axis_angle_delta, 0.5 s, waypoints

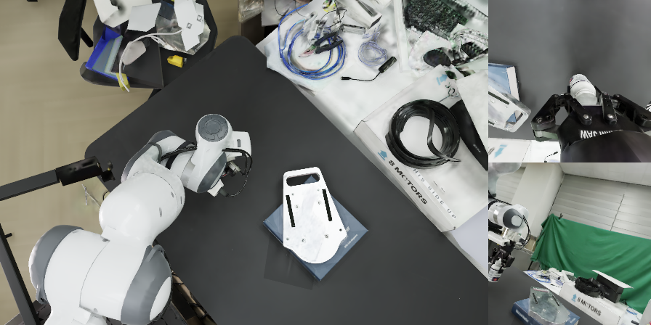R 525 278 101, 1 3 -100, -19 98 3, 57. Camera 352 -33 1354, 18 21 -96, 76 -65 0

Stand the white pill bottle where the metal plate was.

position: 8.6 10.8 0.3; rotation: -0.18 0.05 0.98 10.5; gripper: 1.7
